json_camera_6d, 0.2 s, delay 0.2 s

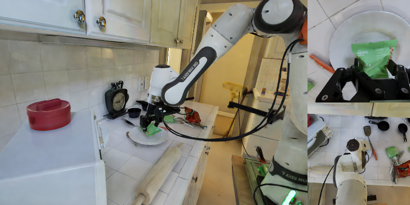R -19 144 864, -16 88 45, -79 15 -59, 65. Camera 448, 6 -95 -30
{"arm": {"position": [-0.019, 0.144, 0.864], "rotation": [0.588, 0.451, -0.672, -0.792, 0.153, -0.591], "gripper": 0.065}}

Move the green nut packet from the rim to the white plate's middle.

{"arm": {"position": [-0.034, 0.160, 0.879], "rotation": [0.574, 0.515, -0.636, -0.789, 0.141, -0.598], "gripper": 0.025}}
